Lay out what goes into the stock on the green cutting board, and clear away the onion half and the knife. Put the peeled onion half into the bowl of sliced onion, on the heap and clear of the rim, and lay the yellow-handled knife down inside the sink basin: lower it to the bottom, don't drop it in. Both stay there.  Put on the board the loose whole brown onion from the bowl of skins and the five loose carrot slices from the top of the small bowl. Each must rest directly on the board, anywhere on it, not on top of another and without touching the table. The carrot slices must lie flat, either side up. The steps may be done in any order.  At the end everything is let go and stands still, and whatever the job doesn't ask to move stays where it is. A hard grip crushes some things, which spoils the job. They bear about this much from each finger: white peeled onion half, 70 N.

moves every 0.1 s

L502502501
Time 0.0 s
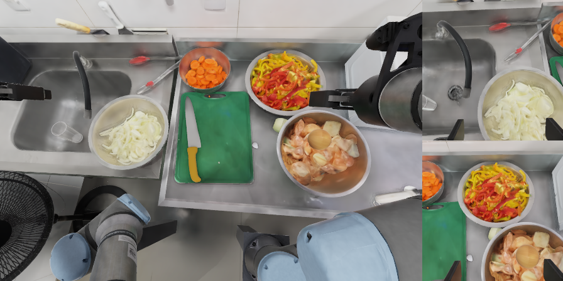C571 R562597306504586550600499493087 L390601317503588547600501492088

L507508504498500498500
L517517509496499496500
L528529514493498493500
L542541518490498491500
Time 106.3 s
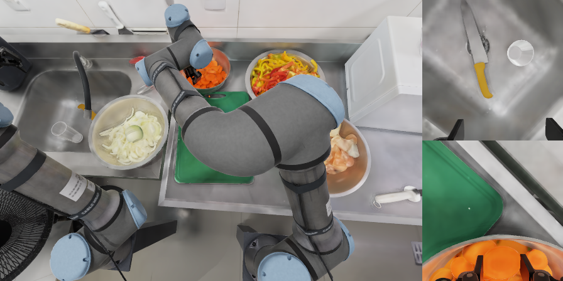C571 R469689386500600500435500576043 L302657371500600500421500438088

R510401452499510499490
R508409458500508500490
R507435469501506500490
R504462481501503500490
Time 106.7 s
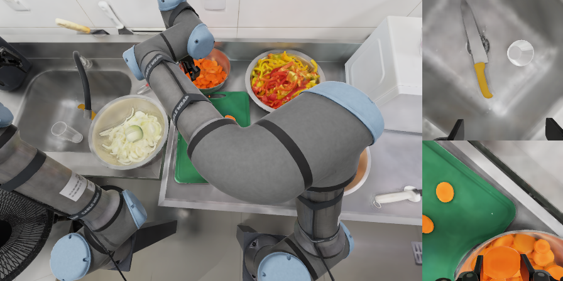C571 R471669377500600499440501580043 L302657371500600500421500438088

R502480490
R501489495
R501493498
R500495499
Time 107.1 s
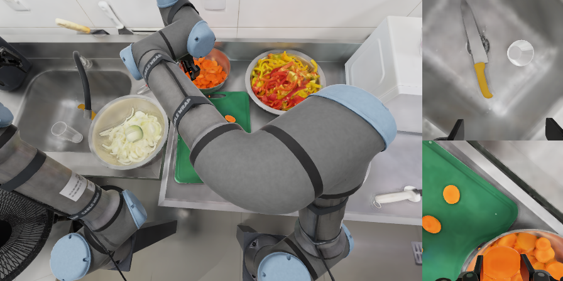C571 R472665375500600500440500580043 L302657371500600500421500438088

R500497500
hold
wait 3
R499504498
R499513489500502500490
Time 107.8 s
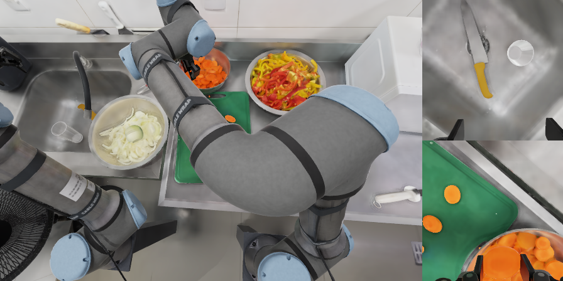C571 R472664375500600500440500580043 L302657371500600500421500438088

R498526476500504500490
R499541459500506500490
R501554442500507500490
R506564427500508500490
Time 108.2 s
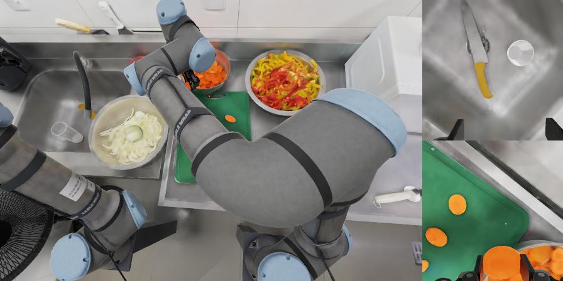C571 R471673367500600500444500583043 L302657371500600500421500438088

R512570415500509500490
R518571407500510500490
R524568405500510500490
R527561409500509500490
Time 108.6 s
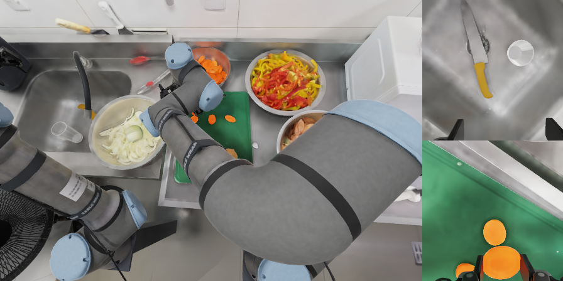C571 R475690346500600500450500587043 L302657371500600500421500438088

R527550420500508500490
R523537439500506500490
R516524459500504500490
R510513476
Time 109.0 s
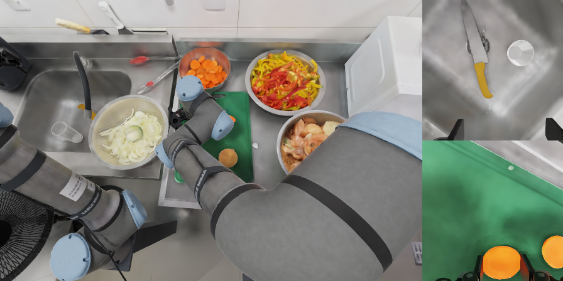C571 R480700330500600500455500589043 L302657371500600500421500438088

R506507487
R503503493
R502502497
R501501498
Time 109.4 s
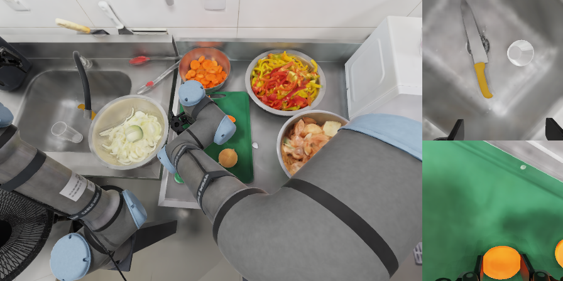C571 R481701328500600500456500590043 L302657371500600500421500438088

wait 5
R500501501
R500502501
R500503501
R500504500
R500503500500500500514
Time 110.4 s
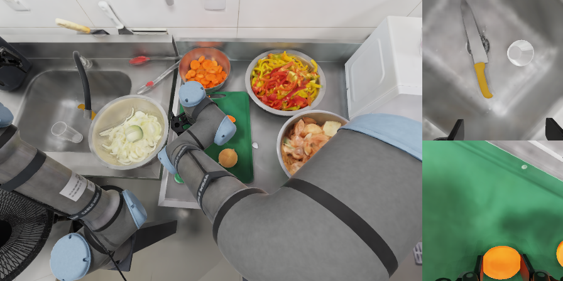C571 R481701328500600500456500590043 L302657371500600500421500438088

R500502500500500500512
R500498500499500500512
R500494500499500500512
R500493499499500500507
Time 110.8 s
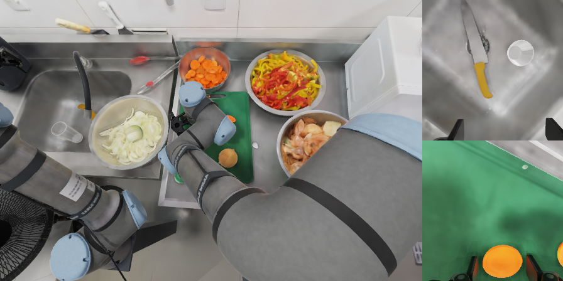C571 R481701327500600500456500590055 L302657371500600500421500438088

R500492500500500500495
R500493501
R500495501
R500497501
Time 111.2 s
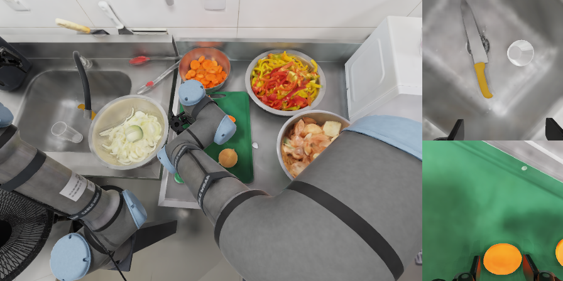C571 R481700327500600500456500590050 L302657371500600500421500438088

R500498501
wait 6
R499497505
R498488520500502500500
R496474541500504500500
